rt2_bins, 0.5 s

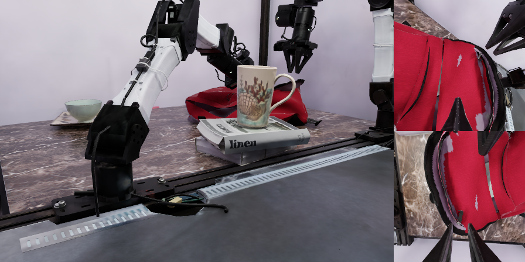R 297 -320 174, -2 21 -98, 99 11 1, 28. L 326 -179 128, 0 -85 -53, -82 -31 49, 0. Camera -552 563 269, 83 -49 -25, -51 -86 -1

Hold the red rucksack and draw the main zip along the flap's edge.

0 128 128 128 128 128 128 179 128 128 110 128 128 128 255
